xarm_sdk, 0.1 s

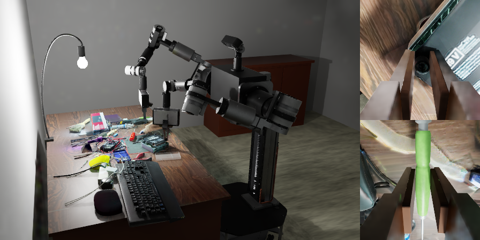R 437 -378 80, 0 0 -100, 11 99 0, 11. L 405 -30 67, 2 1 -100, 88 -47 1, 11. Camera 947 1676 824, -32 -88 -34, -94 34 0
right.set_servo_cartesian([437.3, -378.3, 79.7, -179.9, 0.1, 173.5])
right.set_gripper_position(130)
left.set_servo_cartesian([404.9, -30.4, 66.8, 179.2, -0.8, 61.9])
left.set_gripper_position(127)

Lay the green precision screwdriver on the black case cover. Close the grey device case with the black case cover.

right.set_servo_cartesian([437.1, -378.3, 79.8, -180.0, 0.1, 173.6])
right.set_gripper_position(56)
left.set_servo_cartesian([404.9, -30.4, 64.8, 179.2, -0.7, 61.1])
left.set_gripper_position(0)
